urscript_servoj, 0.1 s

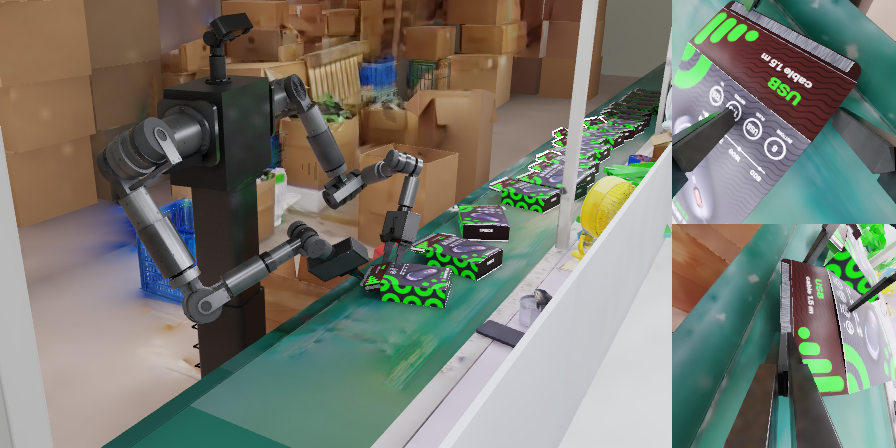R joints 122 -89 -135 -89 36 62 -58, 372 96 52, 34 68 -65, 85 7 52, 0. L joints -113 -79 128 -104 -49 98 92, 436 197 58, -10 -46 -88, -63 72 -30, 80. Camera 951 -1672 888, -33 88 -34, 94 35 0
servoj([2.1362, -1.5516, -2.3643, -1.5570, 0.6355, 1.0902, -1.0082]) # right
rq_move(255) # right
servoj([-1.9741, -1.3747, 2.2274, -1.8109, -0.8515, 1.7064, 1.6084]) # left
rq_move(0) # left

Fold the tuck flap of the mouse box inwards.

servoj([2.1355, -1.5514, -2.3704, -1.5331, 0.6412, 1.0740, -1.0167]) # right
servoj([-1.9741, -1.3747, 2.2274, -1.8105, -0.8515, 1.7062, 1.6100]) # left
